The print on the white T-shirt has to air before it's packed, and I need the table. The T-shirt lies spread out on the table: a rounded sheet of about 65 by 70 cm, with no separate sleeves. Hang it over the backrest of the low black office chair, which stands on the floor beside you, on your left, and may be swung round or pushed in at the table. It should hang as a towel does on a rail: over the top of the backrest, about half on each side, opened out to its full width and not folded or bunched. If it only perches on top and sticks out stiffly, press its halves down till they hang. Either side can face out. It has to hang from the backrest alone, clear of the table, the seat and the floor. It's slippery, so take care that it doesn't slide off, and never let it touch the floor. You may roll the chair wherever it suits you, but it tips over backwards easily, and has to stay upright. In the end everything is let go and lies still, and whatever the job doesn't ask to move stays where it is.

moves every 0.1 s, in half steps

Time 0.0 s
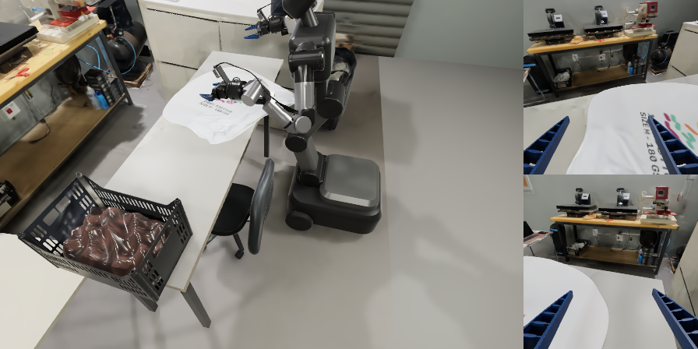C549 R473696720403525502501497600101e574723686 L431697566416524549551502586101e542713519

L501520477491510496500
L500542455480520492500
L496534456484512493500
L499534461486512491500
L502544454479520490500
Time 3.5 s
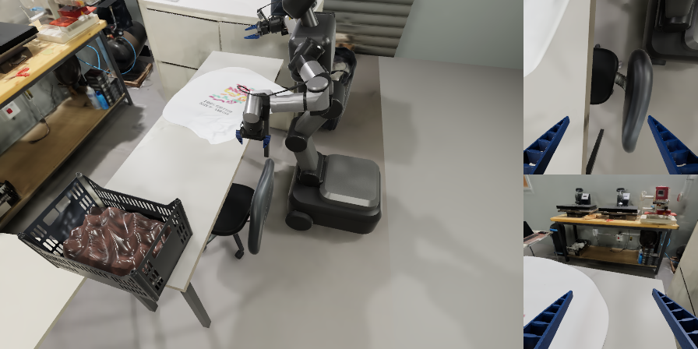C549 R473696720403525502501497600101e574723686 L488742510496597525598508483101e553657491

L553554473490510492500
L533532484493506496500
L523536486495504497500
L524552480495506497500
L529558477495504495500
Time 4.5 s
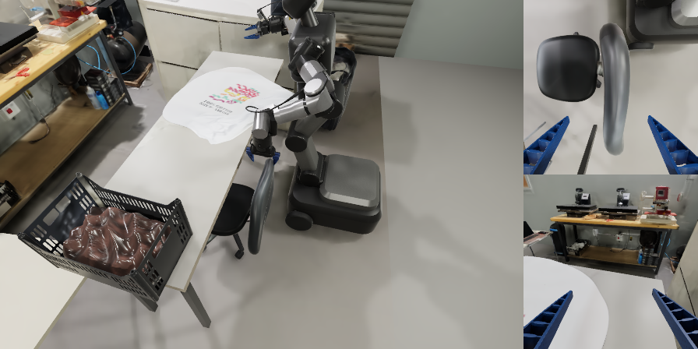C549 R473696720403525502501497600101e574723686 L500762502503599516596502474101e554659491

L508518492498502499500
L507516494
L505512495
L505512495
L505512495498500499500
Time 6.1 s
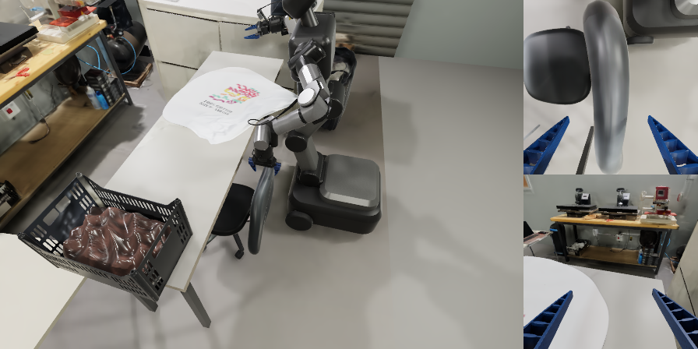C549 R473696720403525502501497600101e574723686 L502780500504599513596500472101e550669492

L499546504
L497530505
L499524502
L500524500
L500522502
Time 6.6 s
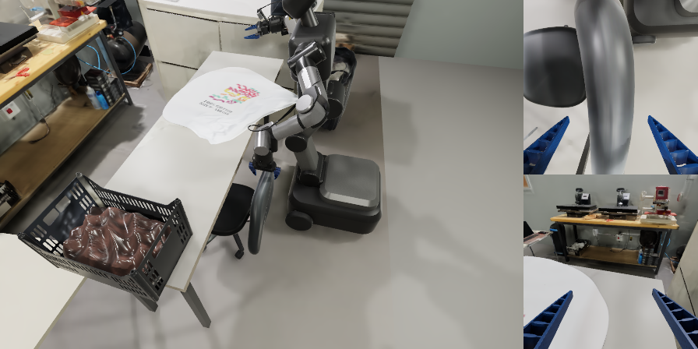C549 R473696720403525502501497600101e574723686 L502787501504599513596500472101e549675493

L499516502
L499514502
L500514500
L500514500
L500514500
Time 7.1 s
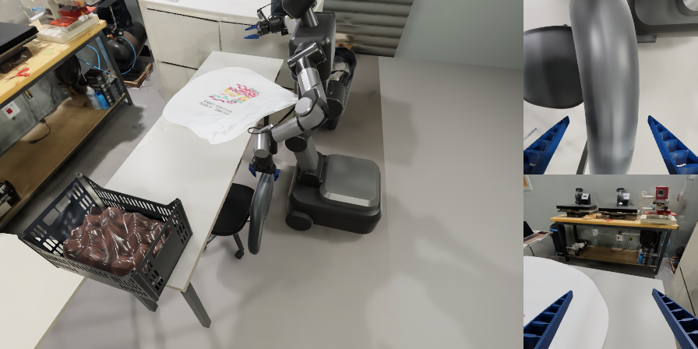C549 R473696720403525502501497600101e574723686 L502791501504599513596500472101e549678494

L500510502
L500504502500502502460
L500502500500502502460
L502502501500500500460
L500500502500498500460
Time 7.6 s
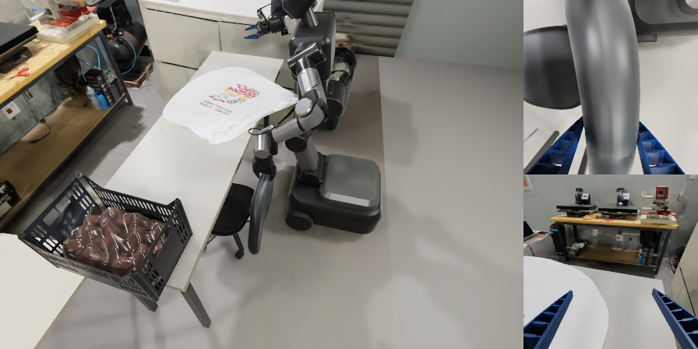C549 R473696720403525502501497600101e574723686 L502792501503599513596500471060e549679494

L500500500500498500460
L500500502500500500460
L500500500500500500460
hold
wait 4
L522500480
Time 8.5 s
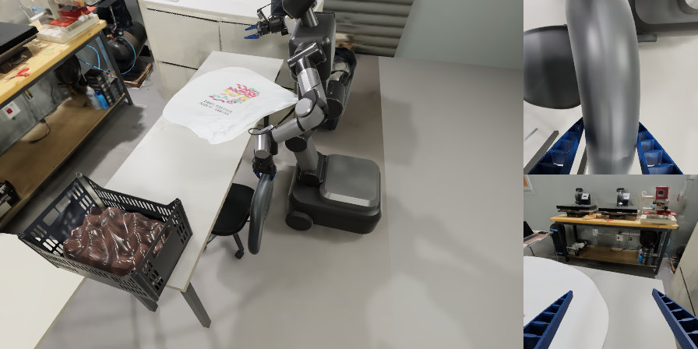C549 R473696720403525502501497600101e574723686 L502792501503599513596501471058e549679494

L544500459502502500490
L542500461
L547502454497500495490
L550502451499504496490
L540502462
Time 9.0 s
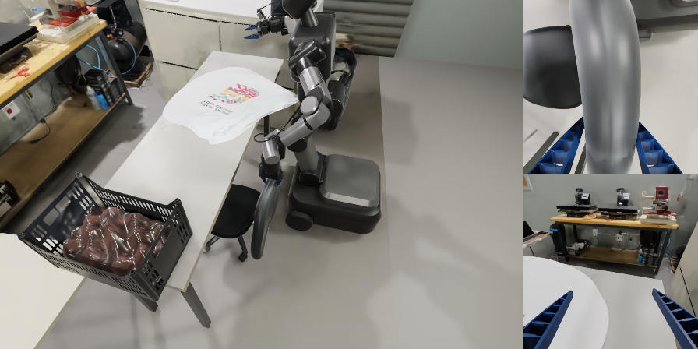C549 R473696720403525502501497600101e574723686 L511792491503599514595501468059e555677494

L544500459
L553502453500502498490
L541502464
L544500459497500497490
L551502453500504498490
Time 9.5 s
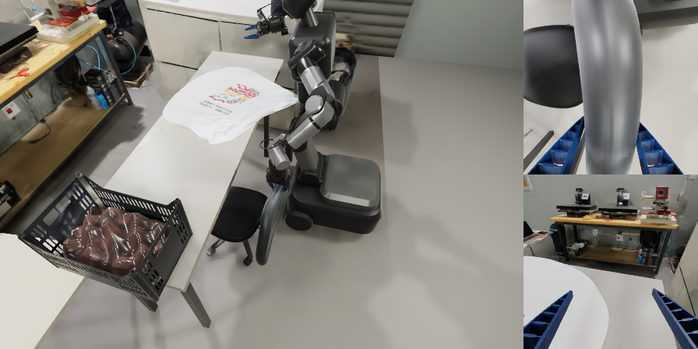C549 R473696720403525502501497600101e574723686 L520792482504599515594502465059e559676495

L540502462
L544500461
L551500453500502498490
L541500464
L541500464
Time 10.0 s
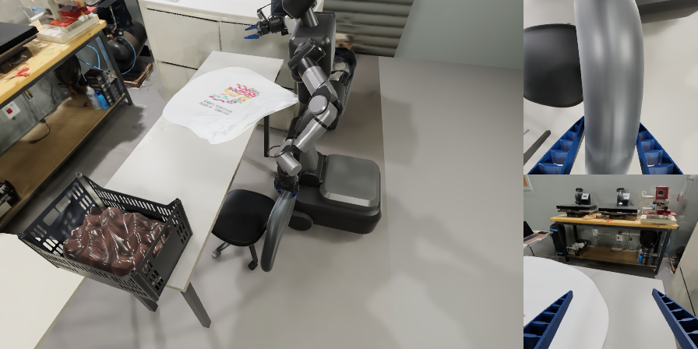C549 R473696720403525502501497600101e574723686 L529792473505599514593501463059e562677496

L541502464498502499490
L539500464
L526500480
L523500482500500498490
L521500483
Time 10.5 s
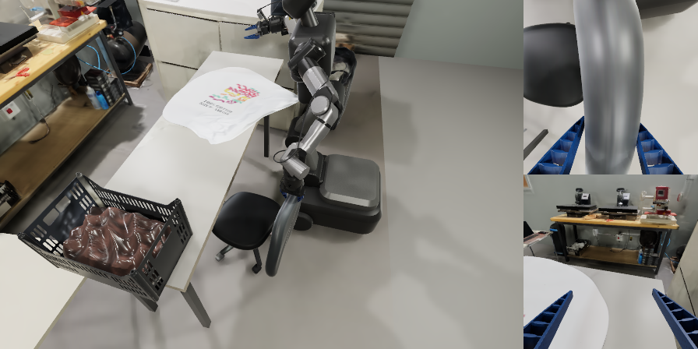C549 R473696720403525502501497600101e574723686 L535792467505599513592501461058e564678496

L522500480
L521500483
L515500486
L514500489500502498490
L514500489
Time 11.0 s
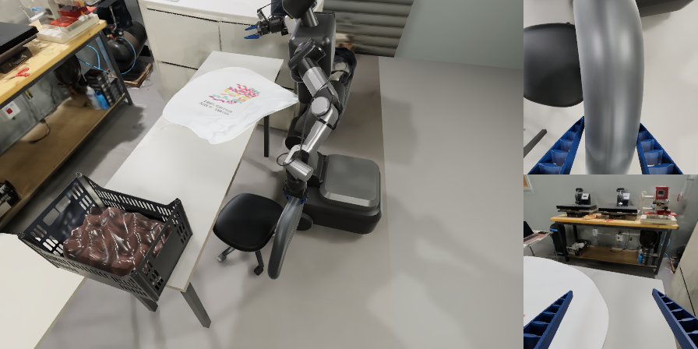C549 R473696720403525502501497600101e574723686 L538792463505599513592501461058e564679497

L514500489
L514500489
L511500493500500498540
L507500496500500498540
L506500499500500500536
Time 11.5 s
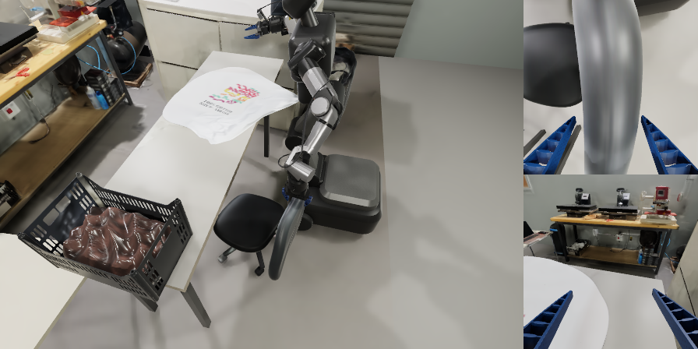C549 R473696720403525502501497600101e574723686 L540792462505599513592500460091e564679497

L504500499500500500516
hold
hold
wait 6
L500452498
L500404498
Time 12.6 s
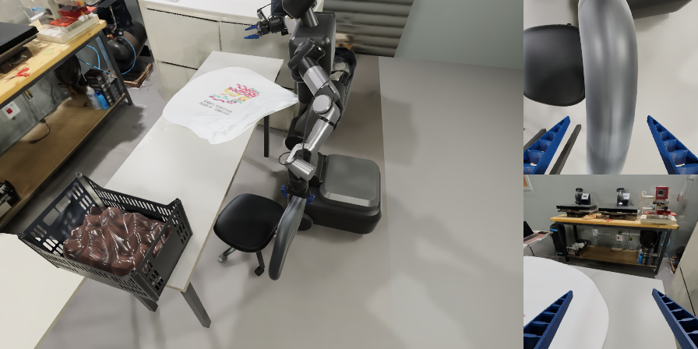C549 R473696720403525502501497600101e574723686 L540786462505599514592501461100e566674496

L493386497499498502500
L490388500497494505500
L475406506493484514500
L462426511491476523500
L459444516491474525500
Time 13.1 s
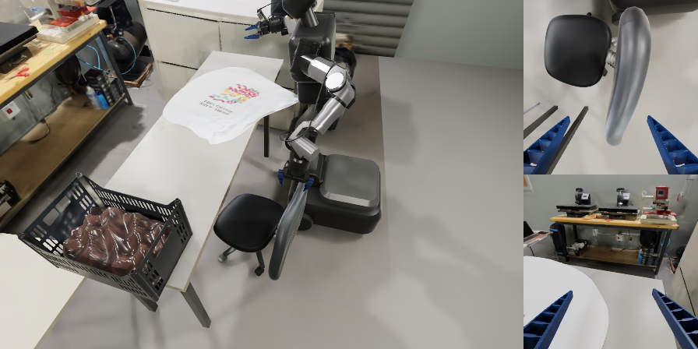C549 R473696720403525502501497600101e574723686 L532762463491599508596511474100e576654498

L457456516491474525500
L455460517491474525500
L457460516491474525500
L455460517491476525500e539486528
L455460519491474523500e535486527
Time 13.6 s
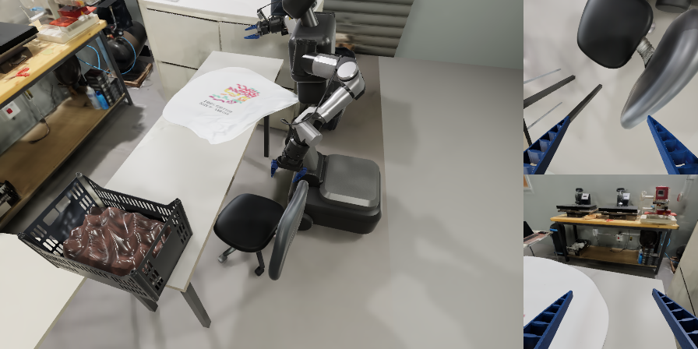C549 R473696720403525502501497600101e574723686 L520751467468595495595532498100e586648505

L449460520493474524500
L448460522496476526500
L446464525498476525500
L445466527499476523500
L463478519499486515500
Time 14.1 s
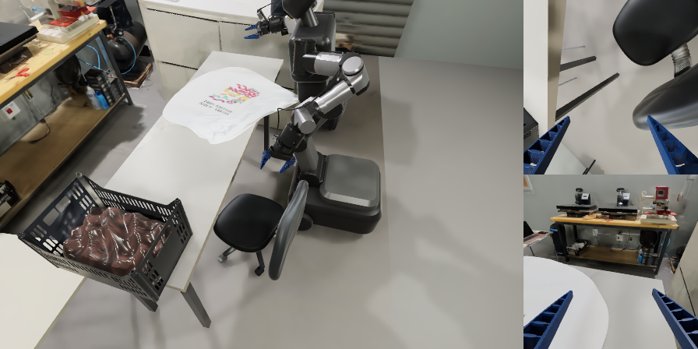C549 R473696720403525502501497600101e574723686 L507742473452586483584551519100e591647508

L458480522501488514500
L447476527507480519500
L449478526504488518500
L449482526508488515500
L440484533512484518500
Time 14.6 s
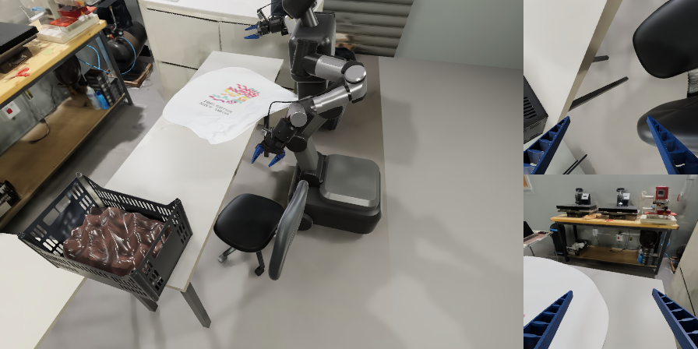C549 R473696720403525502501497600101e574723686 L495738479443580479572560534100e592656509

L442484532510488518500
L444488534514490515500
L439492539520490516500
L441492536518492514500
L443494536517492512500
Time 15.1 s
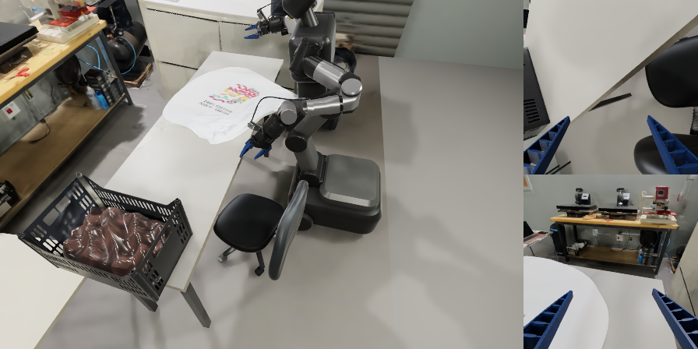C549 R473696720403525502501497600101e574723686 L480735487435574484559563551100e588669507

L440496541520492514500
L445496537520494514500
L445498536519494512500
L441498538521492511500
L438496541521492511500
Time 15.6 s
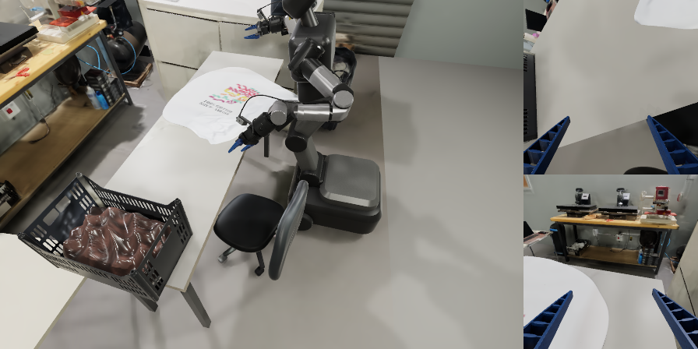C549 R473696720403525502501497600101e574723686 L466735497428569492548557567100e580680504

L438496541519494510500
L438496543518496508500
L439496545518494508500
L460498530512496506500
L460498532511498502500
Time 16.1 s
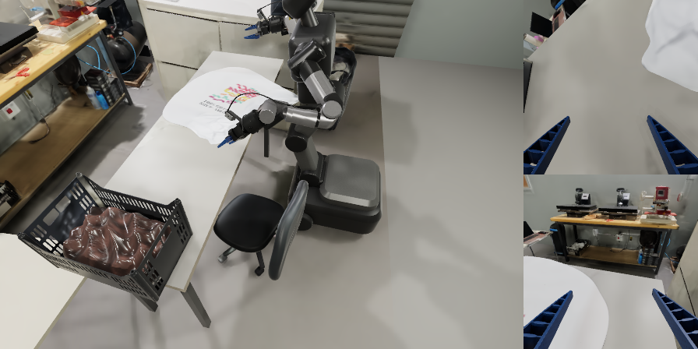C549 R473696720403525502501497600101e574723686 L452734506424565498541549577100e569690503

L449500537515496501500
L437494548517498502500
L460498532511500502500
L460498532508502500492
L451500538514500497492
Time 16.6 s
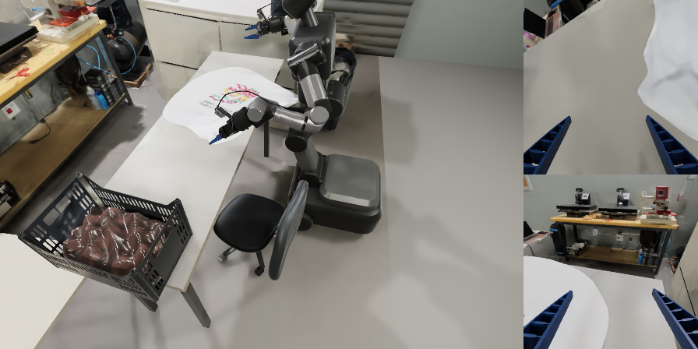C549 R473696720403525502501497600101e574723686 L440734515424565505539539583095e556695503

L442496549514500497495
L461498534510500498500
L461496534507502496492
L452500542510502491492
L444496552512504491495
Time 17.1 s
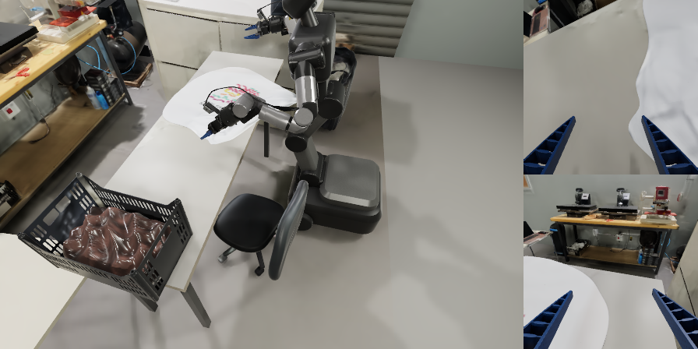C549 R473696720403525502501497600101e574723686 L428734525428569512541528587085e540696503

L463496533509504494500
L463496533507504494492
L455502543507504488492
L445498554511506487495
L461494536508504492500
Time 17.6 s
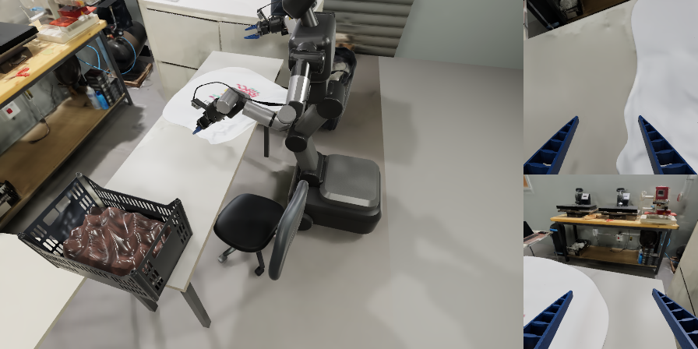C549 R473696720403525502501497600101e574723686 L417734535435573520546517587077e522694506

L463496535506504492492
L455500545507506488492
L445496554509506488500
L461494536506504492500
L464498539508504492492
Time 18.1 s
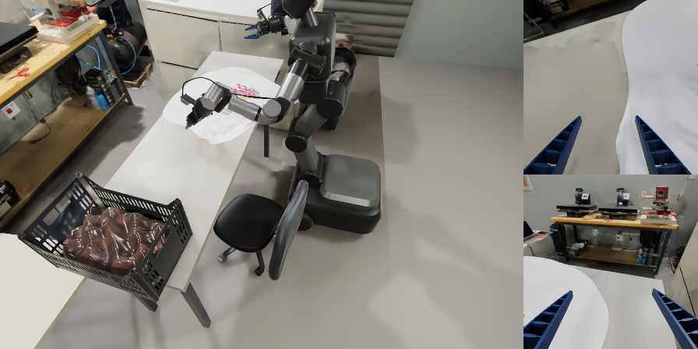C549 R473696720403525502501497600101e574723686 L407734544443578527551507586068e507691514

L456506547509506488492
L451502553509506488495
L464498539506504490500
L477510532500502492500e462476531
L482522527494502491500e468480530
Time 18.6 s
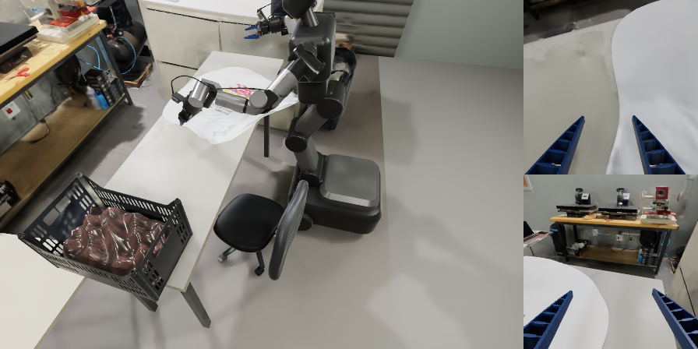C549 R473696720403525502501497600101e574723686 L398737554452582532554499584062e494686524

L486524520492502494500
L488518519495500495500
L492516516497500495500
L491512514
L493510512497502497500
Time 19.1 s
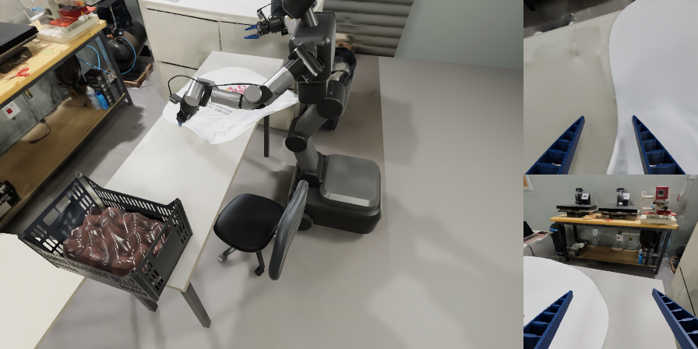C549 R473696720403525502501497600101e574723686 L395741557456585529554500584062e489684531

L494510512
L495508514497502497500
L494510510
L494508510
L497504507
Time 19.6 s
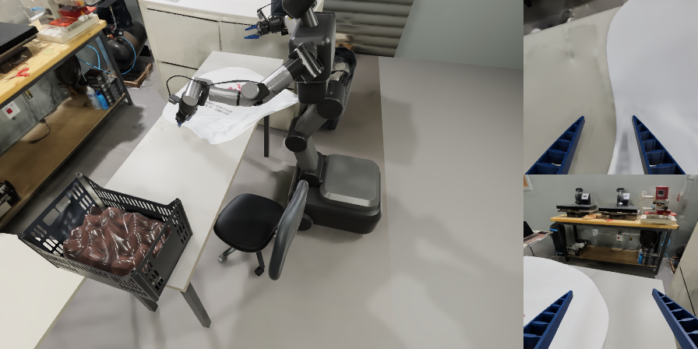C549 R473696720403525502501497600101e574723686 L394743558458586528554500584062e486682535

L499502504
hold
L501502504
L501502504
L501502504
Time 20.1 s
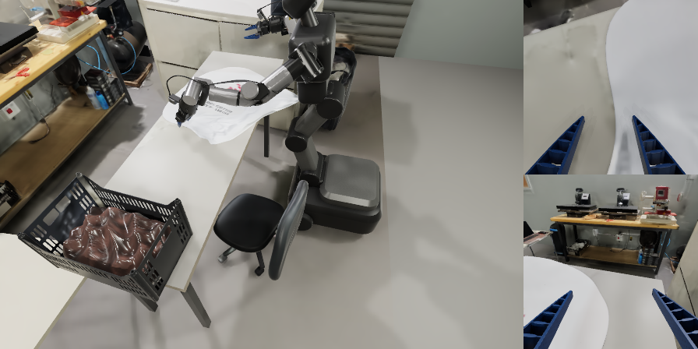C549 R473696720403525502501497600101e574723686 L394743559458586528554500584062e486682535

hold
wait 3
L502504501
L505508505
L505510505498498499500
L505512505
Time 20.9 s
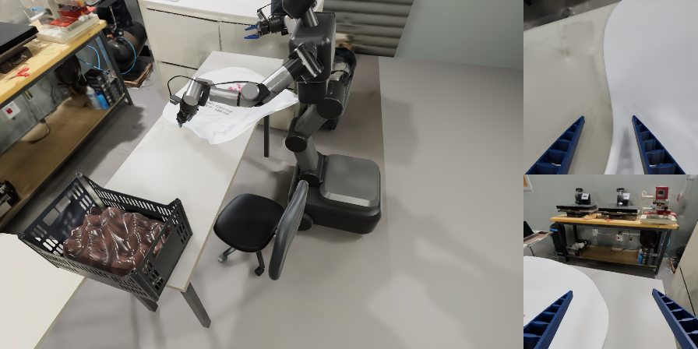C549 R473696720403525502501497600101e574723686 L395745560458587526554500584062e487684535

L505510505
L507510504
L505512503
L502514501
L500514498
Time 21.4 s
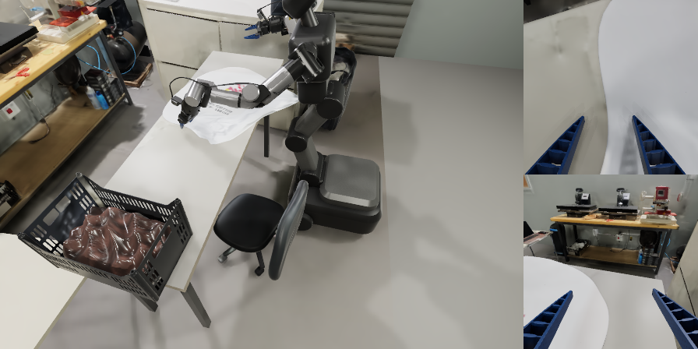C549 R473696720403525502501497600101e574723686 L396748561458587526554501584062e488685535

L500514498
L502512500
L500512500
L501516498
L500500500
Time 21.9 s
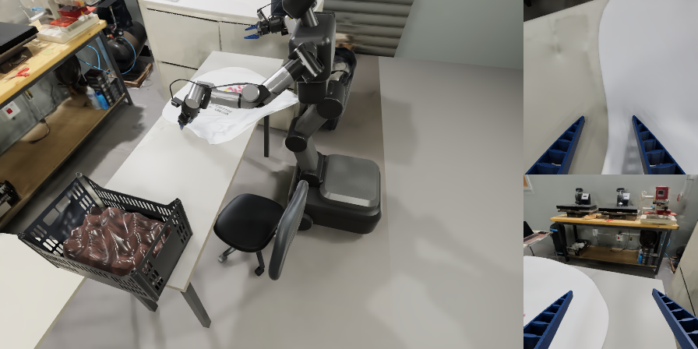C549 R473696720403525502501497600101e574723686 L395749561457586527554501584062e488686536

L500500500500500500500
hold
hold
L501502498500500500460
L501502498500500500460
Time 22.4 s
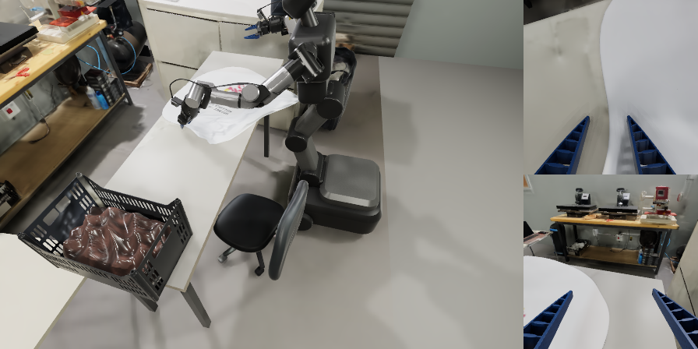C549 R473696720403525502501497600101e574723686 L395749561456586527554501584039e488686536

L503506497500500498460
L504504499500500498471
L502502501500500498484
L500502502500500500490
L500500500500500500491
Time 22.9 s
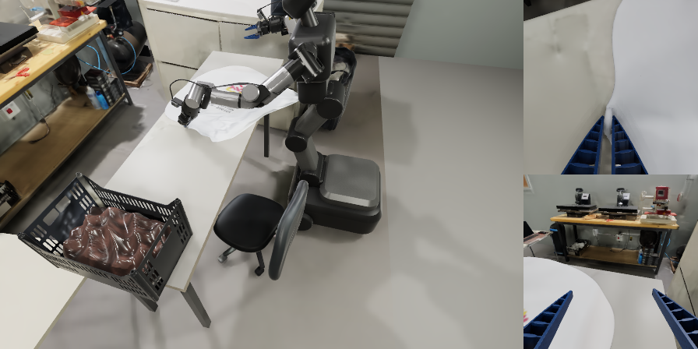C549 R473696720403525502501497600101e574723686 L395749561457586527554501584010e487685536

L500500500500500500491
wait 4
L501498494500516500491
L503498487500532502491
L502496483500534502491
L502496481500534500491
L505494485499532504491
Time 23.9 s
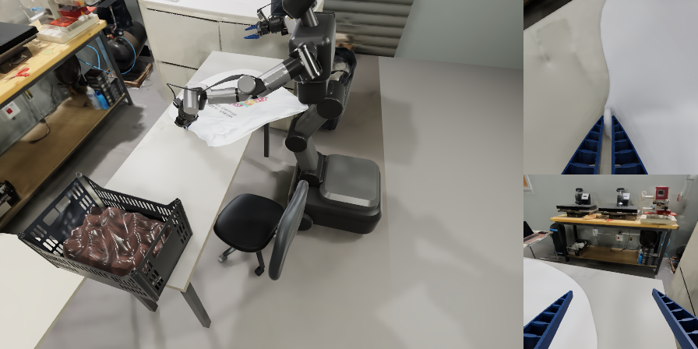C549 R473696720403525502501497600101e574723686 L396749558465586537576503564010e482677541

L505494495501518504491
L500496498e490474519
L496496499e491480514
L496496501e493484512
L496496501e494486510
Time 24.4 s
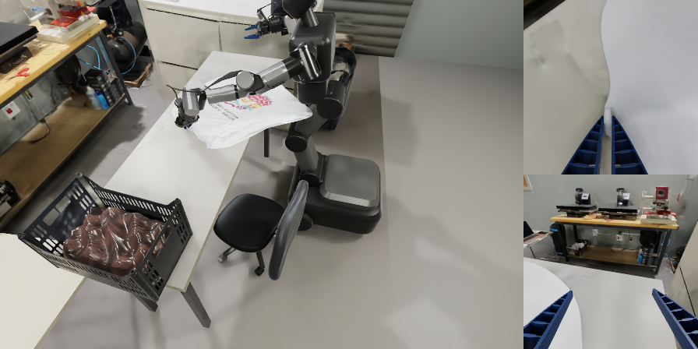C549 R473696720403525502501497600101e574723686 L397749557466586539579504561010e481674544

L496496501e494488510
L498496499e496488509
L498496499e496488509
Le496488509
Le496488509
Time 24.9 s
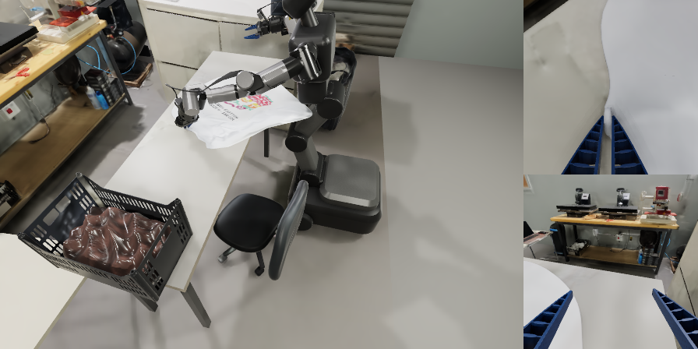C549 R473696720403525502501497600101e574723686 L396749557466585539579504561010e481674544

Le494490510
Le494490510
Le494490510
Le494490512
Le494490512
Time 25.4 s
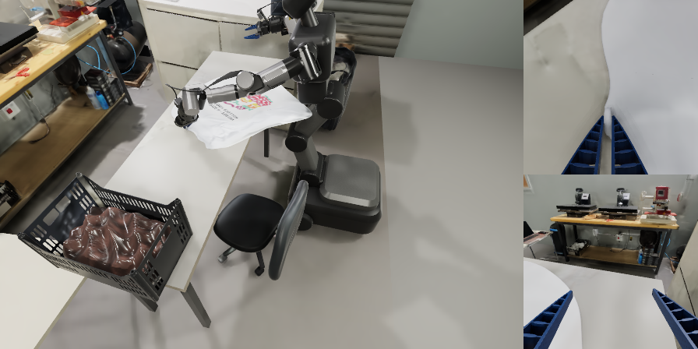C549 R473696720403525502501497600101e574723686 L396748557465585539579504561010e481674544

Le494490512
Le494490512
Le494490512
Le494488512
Le494488510
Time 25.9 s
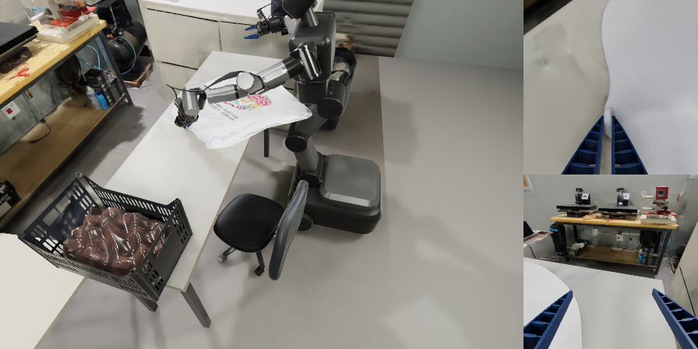C549 R473696720403525502501497600101e574723686 L396749557466585539579504561010e481674543

Le494488510
Le494488510
L506496472503486497491
L511490442505474497491
L513492431504476499491e543544428
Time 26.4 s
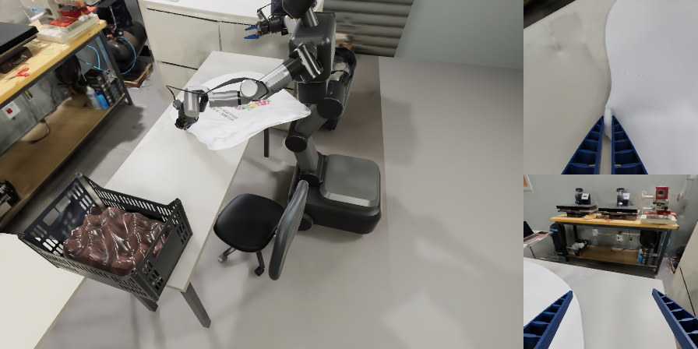C549 R473696720403525502501497600101e574723686 L397747551463585538572501570010e485680535

L516494435504478499491
L515490431506474499491
L512490436504476499491
L516492437504476499491
L519488432506474501491
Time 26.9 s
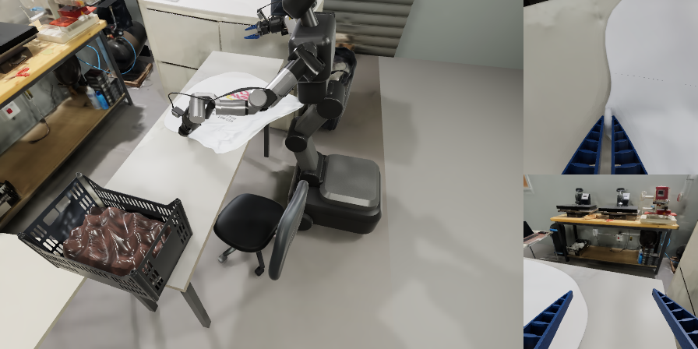C549 R473696720403525502501497600101e574723686 L402745536456584533555495583009e494684523

L519490430504476501491
L523492433504476501491
L530492434504474501491
L533492429502474500491e552498449
L518494455500486500491e530490468
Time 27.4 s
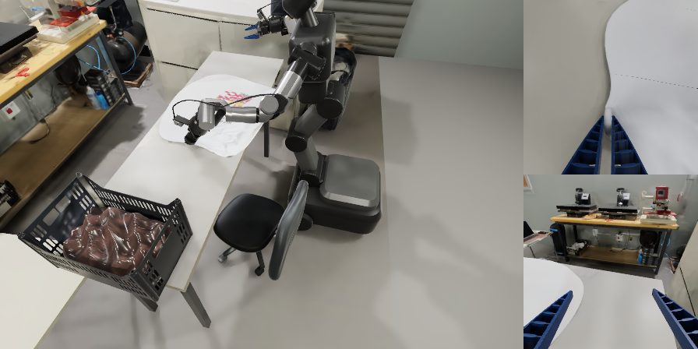C549 R473696720403525502501497600101e574723686 L408744520450582527536491593009e506686512

L523496456498488500491
L535494447502482501491
L541494431503476503491
L526496453500484502491
L529496456500486500491
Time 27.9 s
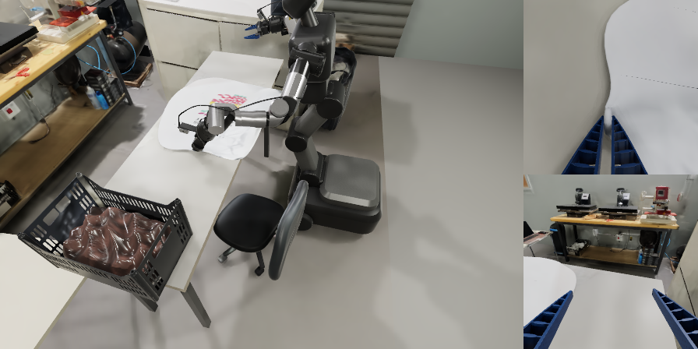C549 R473696720403525502501497600101e574723686 L417743509446582521522490597009e516687505

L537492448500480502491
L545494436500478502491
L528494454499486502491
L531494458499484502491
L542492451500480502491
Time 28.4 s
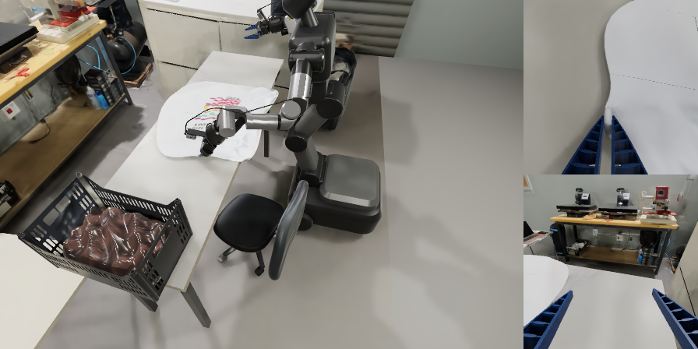C549 R473696720403525502501497600101e574723686 L426742497443581513506489599005e528687500

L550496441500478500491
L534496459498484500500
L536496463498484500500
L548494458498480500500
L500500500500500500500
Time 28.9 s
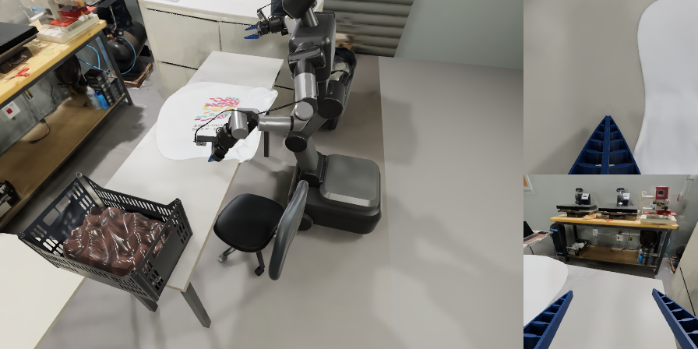C549 R473696720403525502501497600101e574723686 L436742488442582504492489599000e539687498

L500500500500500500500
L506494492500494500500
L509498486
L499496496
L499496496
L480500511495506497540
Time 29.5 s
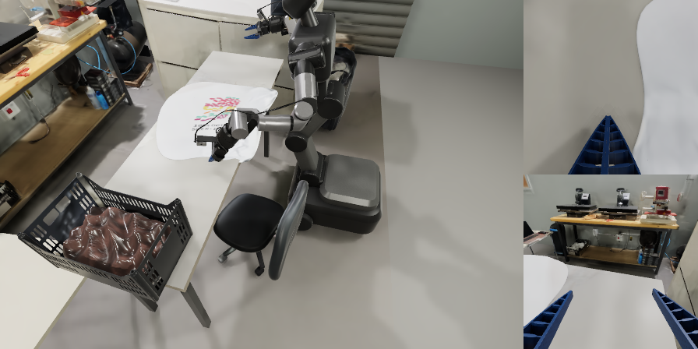C549 R473696720403525502501497600101e574723686 L436742489443582504491489599005e538686498

L463502525490514492540
L472498519493510496535
L475498514495508497516
L473504517492510494505
L470500519493510496500
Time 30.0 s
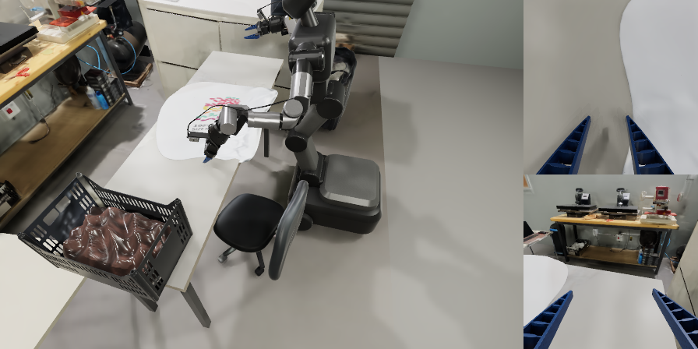C549 R473696720403525502501497600101e574723686 L429744494448585504501495600046e528684499

L482498510495504497500
L487498505495504497500
L485498506495506497500
L483498508
L487498505498504499500
